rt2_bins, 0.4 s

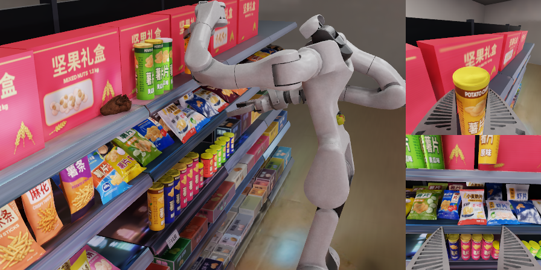R 363 -261 164, 94 -1 -34, 0 -100 3, 119. L 575 -307 463, 60 -71 -38, -76 -64 -1, 68. Camera -270 1664 785, 35 -87 -34, -93 -38 0

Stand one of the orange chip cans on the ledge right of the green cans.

0 128 128 128 128 128 128 3 147 116 121 128 128 128 122
